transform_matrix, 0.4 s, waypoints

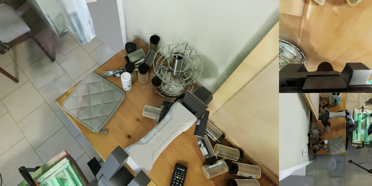R 360 115 54, 2 29 -96, -83 -53 -18, 40. Camera 171 -14 732, 26 32 -91, 77 -64 -1
matrix: 0.561 -0.828 0.025 0.360 -0.796 -0.531 0.289 0.115 -0.226 -0.182 -0.957 0.054; gripper: 0.040

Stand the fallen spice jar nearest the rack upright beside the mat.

matrix: 0.563 -0.825 0.049 0.361 -0.798 -0.528 0.292 0.110 -0.215 -0.203 -0.955 0.065; gripper: 0.000
